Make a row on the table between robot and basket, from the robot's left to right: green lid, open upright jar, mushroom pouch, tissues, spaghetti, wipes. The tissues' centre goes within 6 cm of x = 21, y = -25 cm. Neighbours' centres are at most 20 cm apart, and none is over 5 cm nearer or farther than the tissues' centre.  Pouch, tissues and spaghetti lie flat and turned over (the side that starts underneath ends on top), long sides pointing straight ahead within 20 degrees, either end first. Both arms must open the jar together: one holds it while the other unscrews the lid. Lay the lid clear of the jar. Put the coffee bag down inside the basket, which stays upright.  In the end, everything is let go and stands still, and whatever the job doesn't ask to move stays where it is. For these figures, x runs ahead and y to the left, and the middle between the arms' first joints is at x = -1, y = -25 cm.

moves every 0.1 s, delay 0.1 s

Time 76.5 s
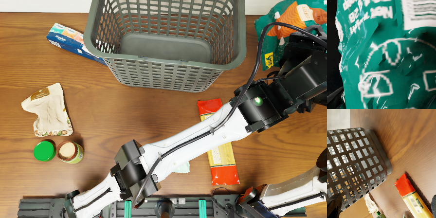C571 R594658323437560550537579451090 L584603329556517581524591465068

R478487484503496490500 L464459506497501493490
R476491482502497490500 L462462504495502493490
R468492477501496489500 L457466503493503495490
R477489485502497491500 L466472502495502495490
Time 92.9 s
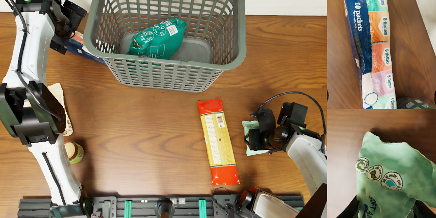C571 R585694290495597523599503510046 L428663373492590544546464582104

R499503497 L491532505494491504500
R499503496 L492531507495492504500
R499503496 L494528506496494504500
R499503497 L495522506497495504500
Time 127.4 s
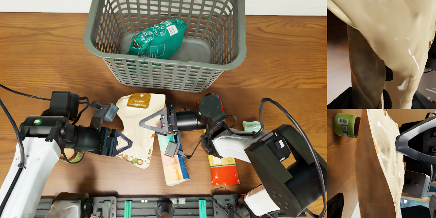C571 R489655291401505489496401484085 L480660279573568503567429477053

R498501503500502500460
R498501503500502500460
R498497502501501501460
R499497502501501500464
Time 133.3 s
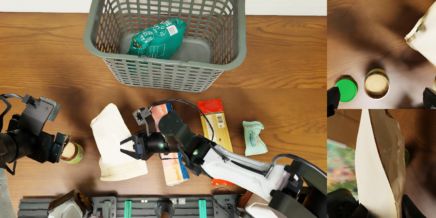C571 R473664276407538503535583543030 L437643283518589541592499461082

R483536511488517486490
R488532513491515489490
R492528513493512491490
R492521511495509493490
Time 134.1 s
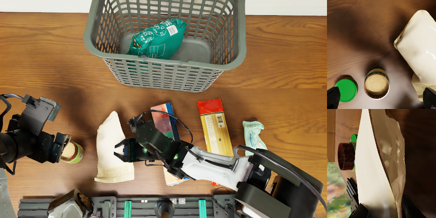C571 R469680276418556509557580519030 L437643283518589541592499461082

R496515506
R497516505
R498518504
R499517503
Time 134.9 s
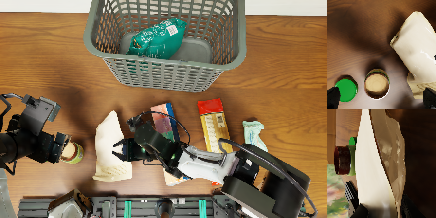C571 R467683277417554510555581519030 L437643283518589541592499461082

R502513502501501496490
R501512502501501497490
R501510502
R500505502
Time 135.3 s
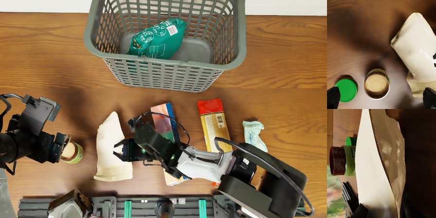C571 R467685277418556511557580519030 L437643283518589541592499461082

R500503502
R500502502
R500502501
hold
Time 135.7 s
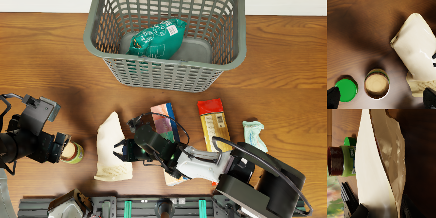C571 R467686277418556511557580519030 L437643283518589541592499461082

hold
hold
R499499500500500499514
R498497500500500499509
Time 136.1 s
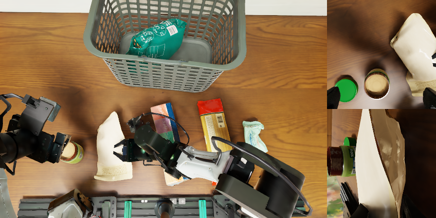C571 R467686277418556511557580519030 L437643283518589541592499461082

R502499498500500499527
R504498496500499500518
R508500494499499496527
R511503492499499492519
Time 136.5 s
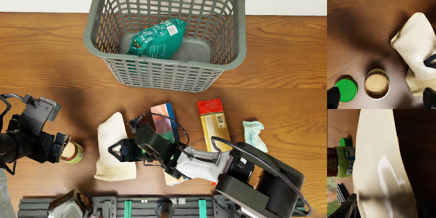C571 R469688277421560512561577518066 L437643283518589541592499461082

R509497493499499489523
R505490495500499487515
R504490497500499486515
R502490499500499487509
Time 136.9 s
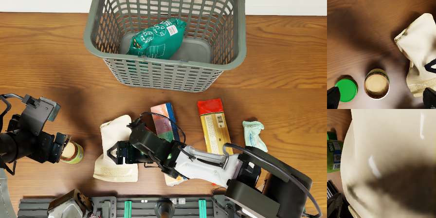C571 R471689275430570509571569516091 L437643283518589541592499461082

R502488500501499490507
R502485500501500492500
R499479501502500497500
R495473502
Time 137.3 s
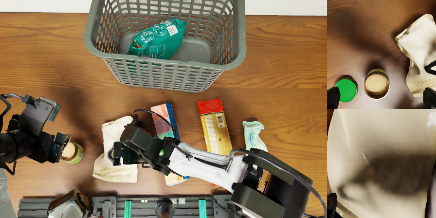C571 R475690274444583507583555514100 L437643283518589541592499461082

R491463503503499505500
R489455503503499506500
R487443503503499507500
R487437502503499507500
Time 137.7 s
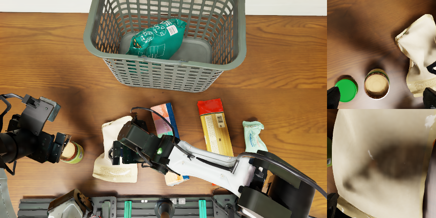C571 R475685274446584507584552514100 L437643283518589541592499461082

R493427503505498505500
R499420503508497503500
R512431505511495501500
R522446507513495500500
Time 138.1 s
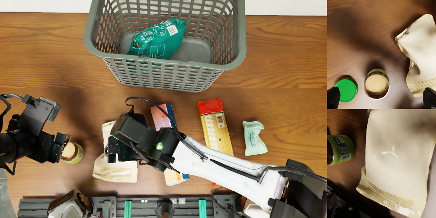C571 R476669274450586508586549516100 L437643283518589541592499461082

R531462507512495498500
R535472509512495498500
R540478512511496499500
R544485510510496498500
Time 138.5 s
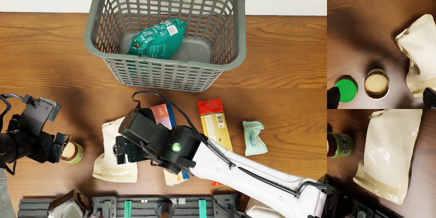C571 R486659276453587516587542526100 L437643283518589541592499461082

R548494507508496496500
R547497506508496495500
R547498505507496496500
R546498505507496496500
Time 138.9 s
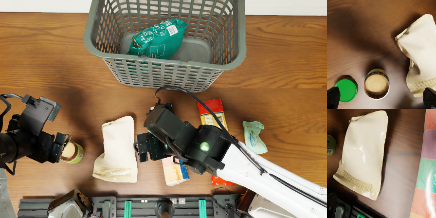C571 R501660279459589520589534531100 L437643283518589541592499461082

R547499505507496496500
R545499504507496496500
R545499504507495496500
R545499504507495496500
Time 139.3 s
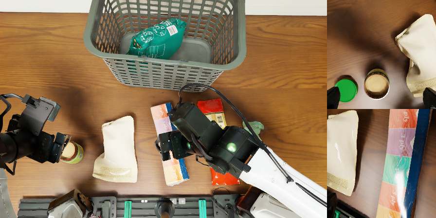C571 R514660281463590525590528534100 L437643283518589541592499461082

R545500503507495495500
R544499501507494495500
R544498501508493495500
R543496501508493495500
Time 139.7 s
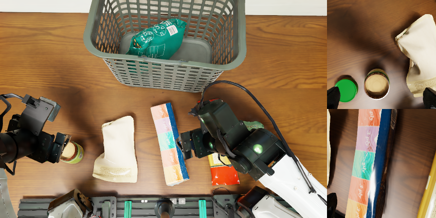C571 R530661284469590530591520536100 L437643283518589541592499461082

R545486501510492492500
R547476502512490489500
R533456502512490491500
R515437504512491494500
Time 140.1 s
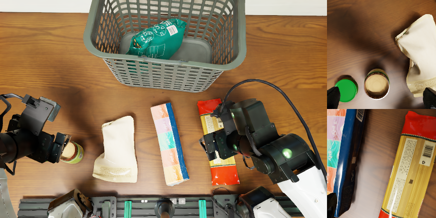C571 R546658284478591534591507540100 L437643283518589541592499461082

R503448505511493498500
R501471504507497500500
R501490499503498500500
R501492498
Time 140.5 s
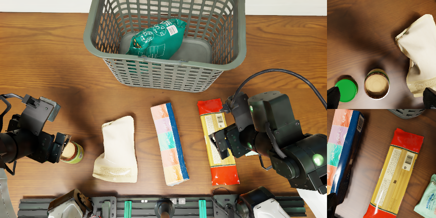C571 R548645286479589541589499547100 L437643283518589541592499461082

R500492499
R499492499502500502500
R499493499
R499496499
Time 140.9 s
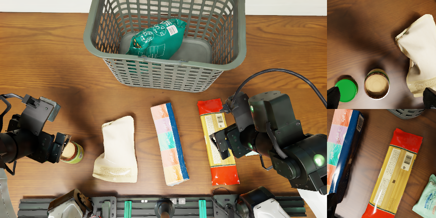C571 R548644286479589541588499547100 L437643283518589541592499461082

R499498499
hold
hold
hold
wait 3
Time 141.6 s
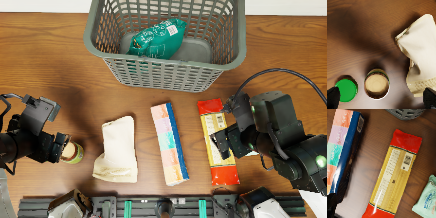C571 R548644286479588542588498547100 L437643283518589541592499461082

hold
hold
hold
hold
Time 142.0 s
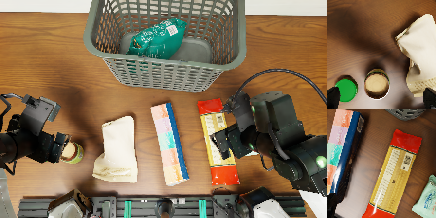C571 R548644286479588542588499547100 L437643283518589541592499461082

hold
hold
hold
